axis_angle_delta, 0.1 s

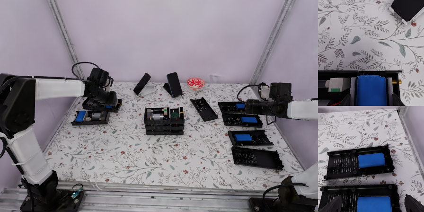R 417 -432 106, 77 -5 -64, -7 -100 0, 81. L 446 287 103, 62 -5 -78, -10 -100 -1, 50. Camera -186 2 643, 74 4 -67, 4 -100 -1

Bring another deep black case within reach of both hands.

right position: 0.0 0.0 0.0; rotation: -0.53 0.70 -0.48 0.1; gripper: 8.0
left position: -2.0 -0.5 4.8; rotation: -0.17 -0.95 0.27 7.4; gripper: 4.3
